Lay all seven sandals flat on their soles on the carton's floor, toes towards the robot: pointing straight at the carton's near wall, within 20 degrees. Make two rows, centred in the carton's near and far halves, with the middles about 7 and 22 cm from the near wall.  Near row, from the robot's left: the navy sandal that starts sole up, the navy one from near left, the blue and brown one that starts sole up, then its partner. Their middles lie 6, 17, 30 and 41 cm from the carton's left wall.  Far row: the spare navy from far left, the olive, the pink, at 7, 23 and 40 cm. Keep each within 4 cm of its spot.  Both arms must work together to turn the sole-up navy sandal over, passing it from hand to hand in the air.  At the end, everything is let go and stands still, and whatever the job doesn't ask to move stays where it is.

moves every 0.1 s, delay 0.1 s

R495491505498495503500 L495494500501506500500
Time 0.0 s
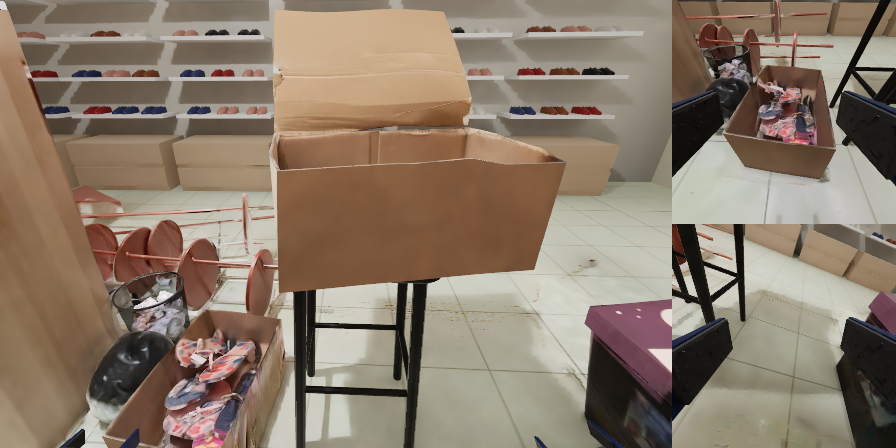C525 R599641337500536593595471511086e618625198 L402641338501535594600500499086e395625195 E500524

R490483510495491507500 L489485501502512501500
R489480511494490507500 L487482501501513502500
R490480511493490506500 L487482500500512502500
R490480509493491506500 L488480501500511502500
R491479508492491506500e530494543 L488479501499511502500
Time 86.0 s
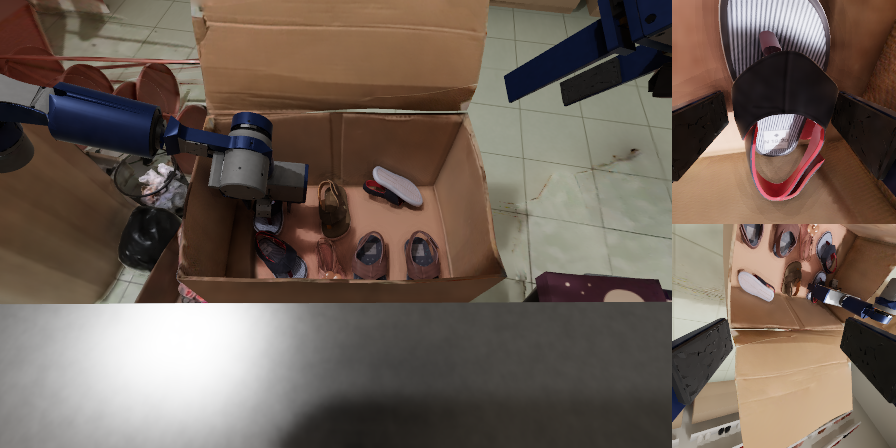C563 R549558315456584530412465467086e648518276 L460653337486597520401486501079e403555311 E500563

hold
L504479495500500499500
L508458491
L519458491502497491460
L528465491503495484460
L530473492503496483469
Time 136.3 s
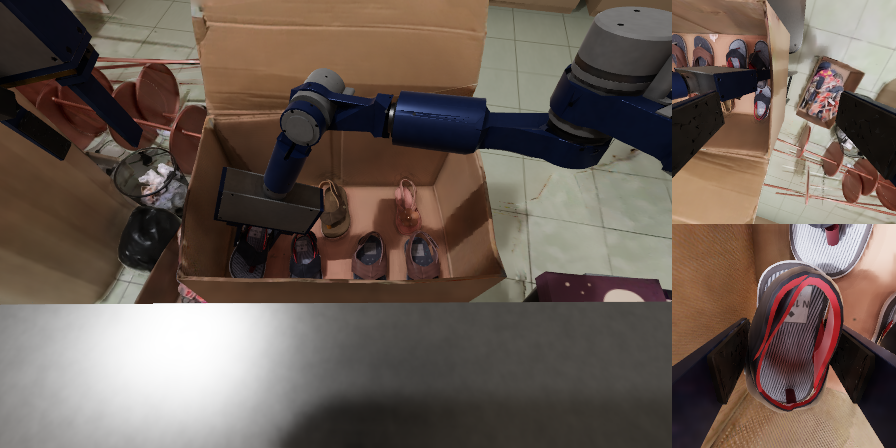C563 R456642309462592493592539501054e555557304 L429572310517599499402517494086e357529291 E500563

R500512492500499495490
R500508494500499497490
R500509496500500497490
R499512496
R500513496500499498490
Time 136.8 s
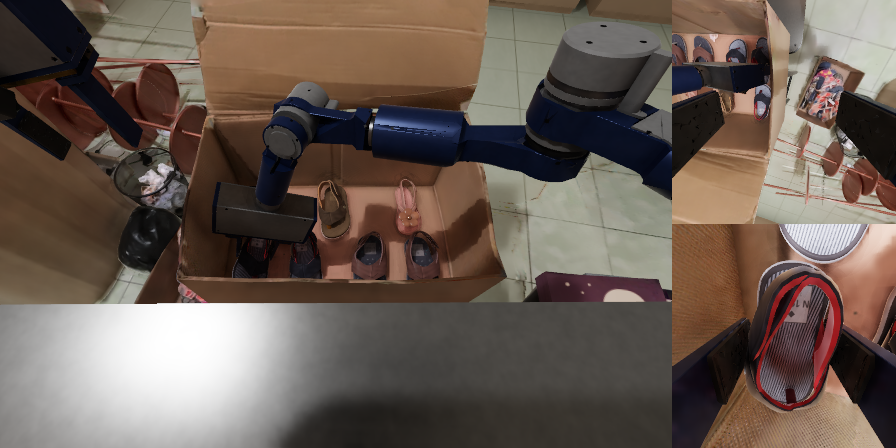C563 R457648306468594492595532502054e550559301 L429572310517599499402517494086e357529291 E500563

R500512497
R500508498
R500504499
R500501500500500500520
R500500500500500500520
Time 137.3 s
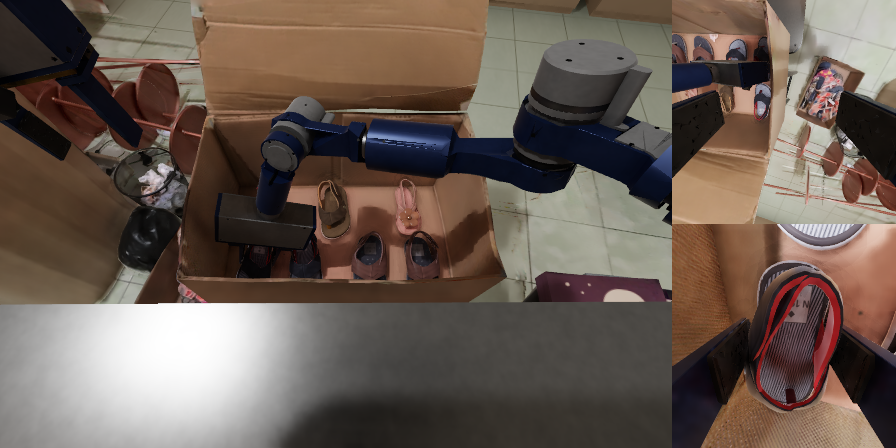C563 R457652305470595492595531502062e549561300 L429572310517599499402517494086e357529291 E500563

R500500500500500500511
hold
hold
hold
R507479501
R514458503
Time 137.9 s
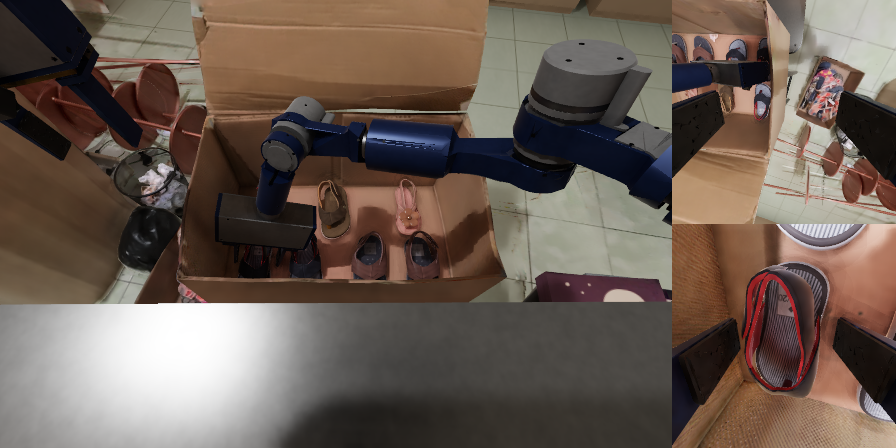C563 R457649305469595492595531503074e552558302 L429572310517599499402517494086e357529291 E500563

R525456504500500500512
R534461505500500500512
R538464504
R541466503
R541467502
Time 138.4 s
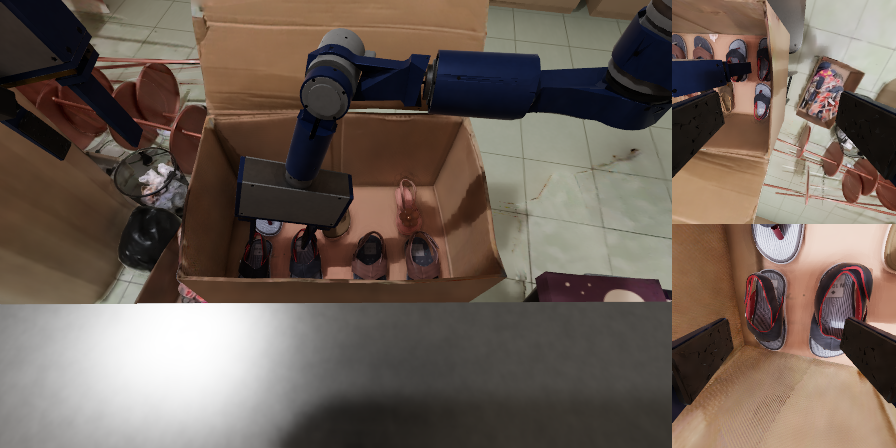C563 R475628306469595492595531503085e569545309 L429572310517599499402517494086e357529291 E500563

R540467503
R540468502
R540467503
R541467504
R540467502
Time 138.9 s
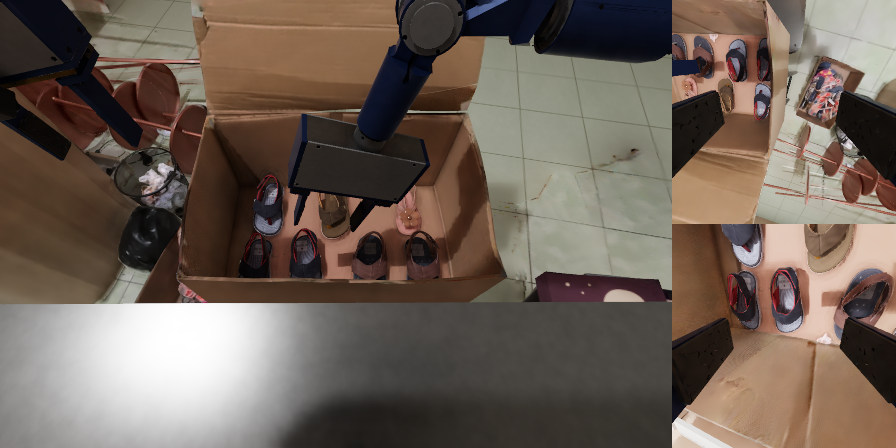C563 R496610307469595492595531503085e591533310 L429572310517599499402517494086e357529291 E500563

R540467502
R540467502
R536471502
R531475502
R516487501
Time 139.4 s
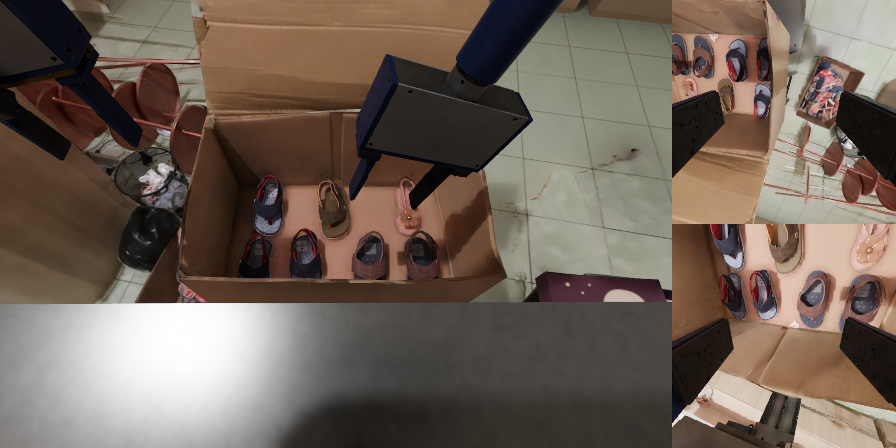C563 R516594307469595492595531503085e608525306 L429572310517599499402517494086e357529291 E500563

R504497500
hold
hold
hold
hold
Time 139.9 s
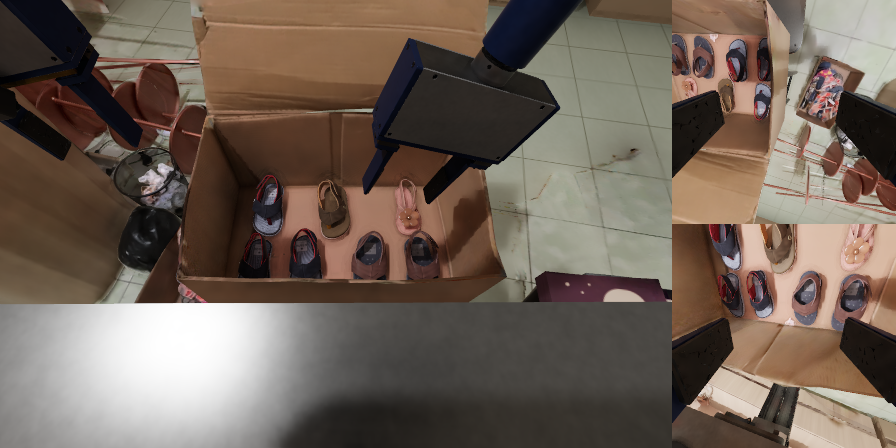C563 R518593307469595492595531503085e611524304 L429572310517599499402517494086e357529291 E500563

hold
hold
hold
hold
hold
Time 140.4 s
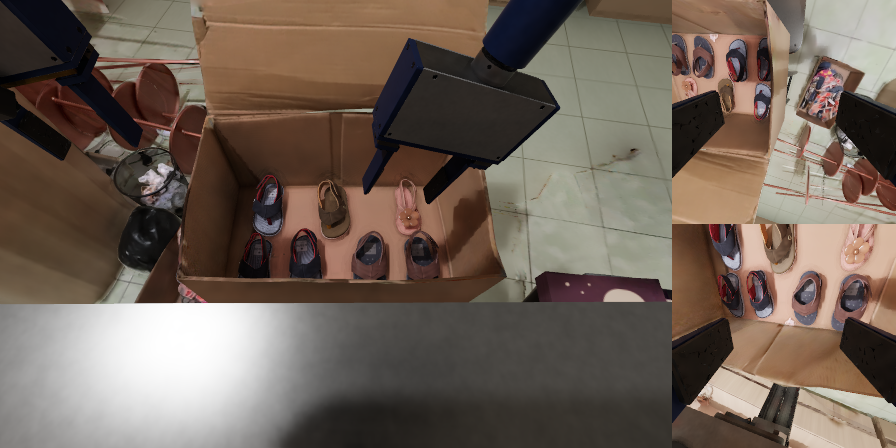C563 R518593307469595492595531503085e611524304 L429572310517599499402517494086e357529291 E500563

hold
hold
hold
hold
hold
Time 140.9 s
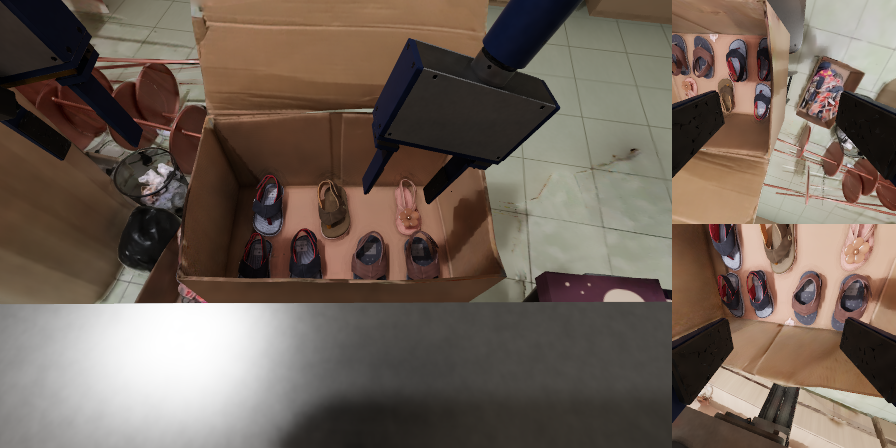C563 R518593307469595492595531503085e611524304 L429572310517599499402517494086e357529291 E500563

done
